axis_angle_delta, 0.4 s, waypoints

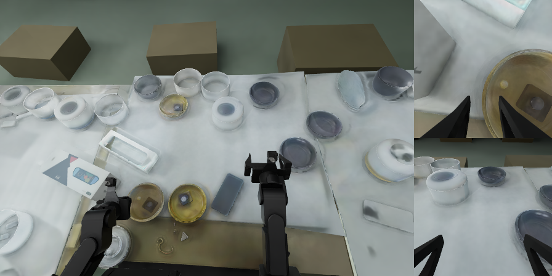R 442 -247 124, 93 -4 -35, -4 -100 2, 99. L 303 258 52, 52 4 -86, 6 -100 -1, 35. Camera 132 -93 786, 51 7 -86, 2 -100 -7

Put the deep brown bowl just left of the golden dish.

left position: 0.1 -0.1 5.9; rotation: 0.01 -0.95 -0.30 2.4; gripper: 3.6
